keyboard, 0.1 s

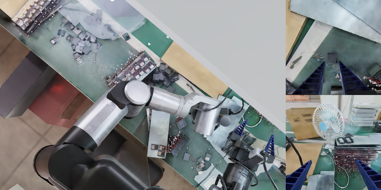R 415 988 -116, 51 25 82, 85 -2 -52, 103. L 228 1195 -62, 9 100 0, 1 -1 -100, 34. Camera 1228, 0 100 1, 100 0 0

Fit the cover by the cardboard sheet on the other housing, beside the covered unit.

L> x1
